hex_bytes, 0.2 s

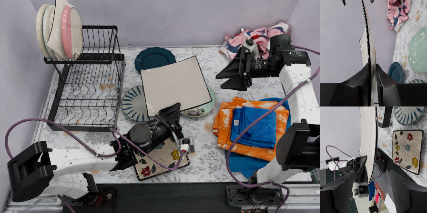R 188 654 495, -90 37 25, 39 92 6, 59. L 45 701 417, 78 -2 63, 19 96 -21, 9. Camera 964, -2 86 52, 100 2 0

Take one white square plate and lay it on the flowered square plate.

80681685F7E67E88235A38008008007FF8027F6FFF
